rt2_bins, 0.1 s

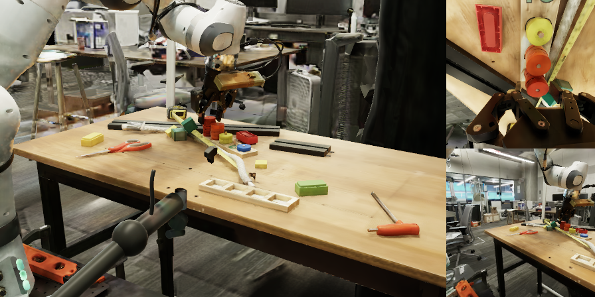R 728 51 60, 10 27 -96, -94 35 0, 51. Camera -446 -809 437, 78 54 -30, 57 -82 0

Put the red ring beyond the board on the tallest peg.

0 128 128 128 128 128 128 99
